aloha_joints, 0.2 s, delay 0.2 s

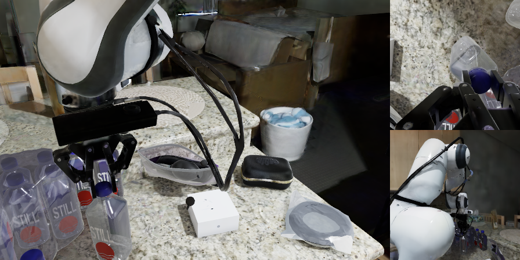R joints 18 21 16 -117 -7 136 41, 486 337 195, -3 1 -100, 1 100 1, 31. Camera 24 405 541, 77 -43 -47, -48 -88 0
[0.321, 0.368, 0.286, -2.037, -0.126, 2.382, 0.711, 0.35]

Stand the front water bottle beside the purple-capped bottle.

[0.413, 0.249, 0.319, -2.253, -0.140, 2.499, 0.896, 0.00]
